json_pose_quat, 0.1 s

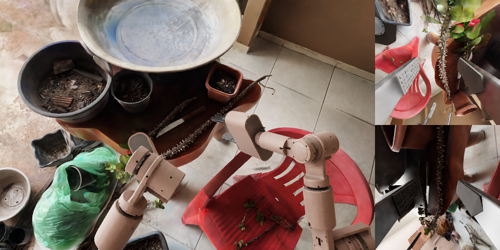R 721 -76 90, 52 40 -75, -59 -46 -66, 68. L 613 147 100, 24 -6 -97, 90 37 21, 69. Camera 384 103 934, 39 -7 -92, -8 -100 4
{"right": {"position": [0.721, -0.076, 0.090], "rotation": [0.314, -0.841, 0.412, -0.157], "gripper": 0.068}, "left": {"position": [0.613, 0.147, 0.100], "rotation": [0.118, 0.559, 0.820, 0.046], "gripper": 0.069}}

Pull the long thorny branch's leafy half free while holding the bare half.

{"right": {"position": [0.722, -0.075, 0.092], "rotation": [0.313, -0.843, 0.408, -0.158], "gripper": 0.065}, "left": {"position": [0.614, 0.149, 0.097], "rotation": [0.115, 0.557, 0.821, 0.048], "gripper": 0.063}}
